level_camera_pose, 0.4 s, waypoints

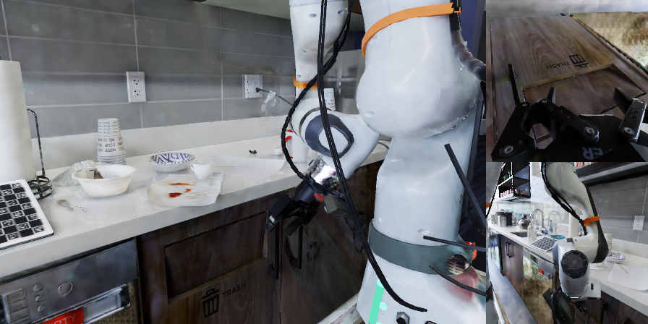R 85 366 790, -60 80 7, -63 -41 -66, 87. Camera 270, 0 23 97, 100 0 0
R521591447440580507437459434087

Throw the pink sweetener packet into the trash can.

R523592446443582505436460434088
